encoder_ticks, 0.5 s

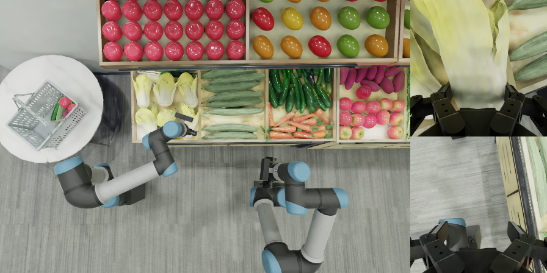R joints -180 -128 92 -52 -75 -80, 147 -323 489, -3 26 -96, 98 -16 -8, 85. L joints -245 -83 89 -108 -87 -46, 385 53 329, 14 -16 -98, -33 -94 11, 69. Camera 162 -51 1651, 14 0 -99, 0 -100 0
3,593,3097,1454,1200,1133,85,-740,1107,3057,824,1063,1527,69

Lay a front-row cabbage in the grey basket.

3,593,3097,1454,1200,1133,85,-715,1003,3010,960,1099,1329,30
